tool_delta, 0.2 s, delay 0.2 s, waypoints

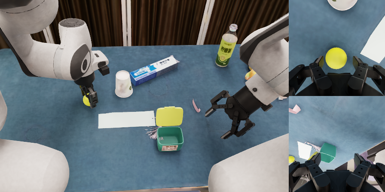R 246 637 429, -59 79 -19, 47 14 -87, 77. L -193 712 591, 0 100 -2, 55 -2 -83, 68. Camera 747, 2 76 65, 100 -3 0

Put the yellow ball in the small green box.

R501500500501500499501 L504495505502502501460
